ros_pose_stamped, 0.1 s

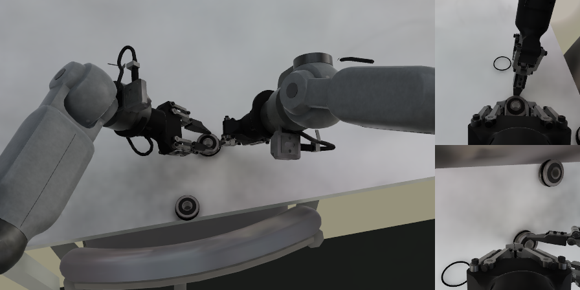R 545 -70 14, 19 40 -90, 7 90 42, 1. L 548 -43 33, -5 -67 -74, -100 8 0, 34. Camera 118 17 1083, 37 -7 -93, -18 -98 0
right_pose: {position: {x: 0.5446, y: -0.0700, z: 0.0136}, orientation: {x: 0.054, y: 0.972, z: 0.212, w: 0.087}}
right_gripper: {position: 0.0010}
left_pose: {position: {x: 0.5477, y: -0.0435, z: 0.0332}, orientation: {x: 0.634, y: -0.685, z: 0.244, w: 0.263}}
left_gripper: {position: 0.0339}

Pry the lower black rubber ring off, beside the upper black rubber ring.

right_pose: {position: {x: 0.5446, y: -0.0699, z: 0.0135}, orientation: {x: 0.054, y: 0.972, z: 0.212, w: 0.087}}
right_gripper: {position: 0.0000}
left_pose: {position: {x: 0.5461, y: -0.0437, z: 0.0282}, orientation: {x: 0.635, y: -0.685, z: 0.245, w: 0.262}}
left_gripper: {position: 0.0250}
